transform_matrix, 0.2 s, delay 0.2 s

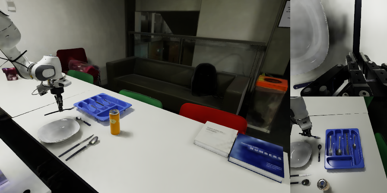R 471 141 82, -4 -2 -100, 33 94 -3, 11. Camera 9 -831 626, 75 51 -42, 57 -82 3
matrix: -0.943 0.331 -0.039 0.471 0.332 0.943 -0.022 0.141 0.029 -0.034 -0.999 0.082; gripper: 0.011

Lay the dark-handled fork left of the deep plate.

matrix: -1.000 0.005 -0.002 0.384 0.005 1.000 -0.001 0.162 0.002 -0.001 -1.000 0.046; gripper: 0.000
